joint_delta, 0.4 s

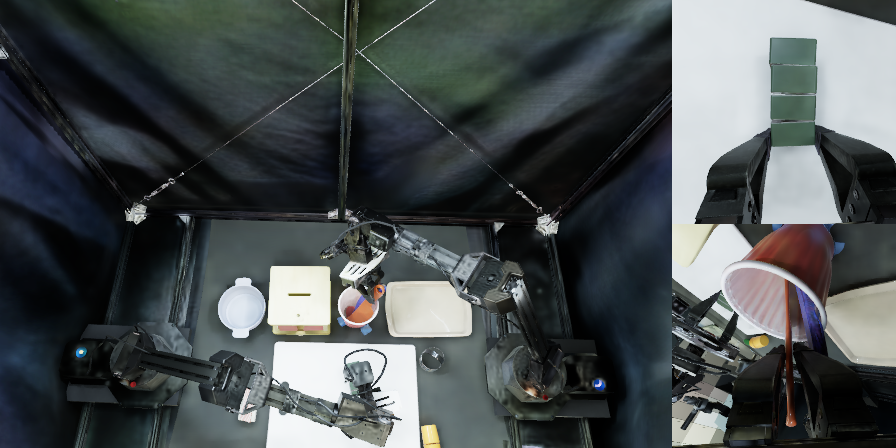R joints -34 35 -24 25 107 1, 152 -78 137, -59 -17 -79, 70 -58 -40, 5. L joints -14 55 -44 21 92 -125, -61 -56 21, 42 13 -90, 31 -95 0, 36. Camera -185 16 1254, 43 0 -90, 3 -100 1

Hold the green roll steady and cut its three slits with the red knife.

R495491487501522505495 L498492495500513505486
